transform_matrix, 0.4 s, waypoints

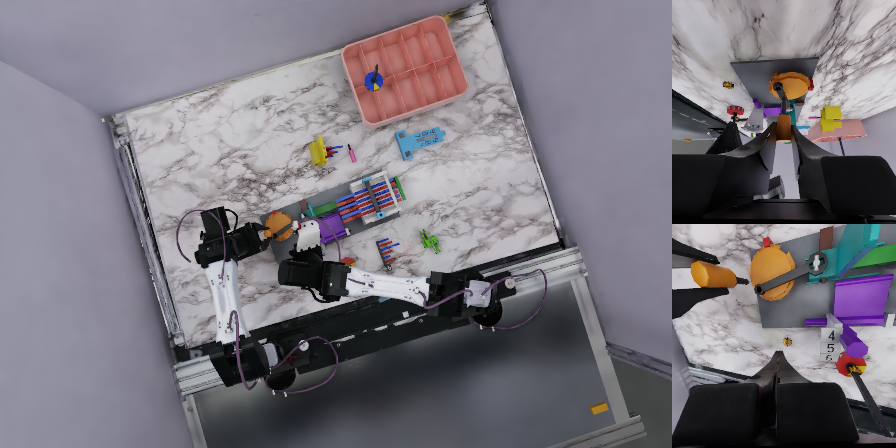R 232 150 101, 49 25 -83, 0 -96 -28, 0. L 322 220 120, 7 -29 -96, 100 8 5, 19. Camera 228 49 1462, 5 -1 -100, -29 -96 0
right matrix: 0.869 0.003 0.495 0.232 -0.138 -0.959 0.248 0.150 0.475 -0.284 -0.833 0.101; gripper: 0.000
left matrix: -0.060 0.996 0.070 0.322 0.954 0.078 -0.288 0.220 -0.292 0.050 -0.955 0.120; gripper: 0.019

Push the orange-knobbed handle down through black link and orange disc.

left matrix: -0.083 0.996 0.024 0.316 0.950 0.086 -0.300 0.215 -0.301 -0.002 -0.954 0.111; gripper: 0.000
